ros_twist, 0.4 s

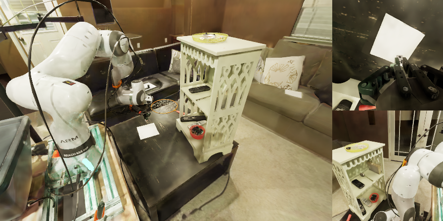R 424 396 147, 10 4 -99, -28 96 1, 15. Camera 117 -530 894, 39 72 -58, 87 -50 -4

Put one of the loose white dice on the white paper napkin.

twist: {linear: {x: -0.020, y: 0.041, z: -0.126}, angular: {x: -0.01, y: 0.04, z: 0.00}}
gripper: {position: 0.000}
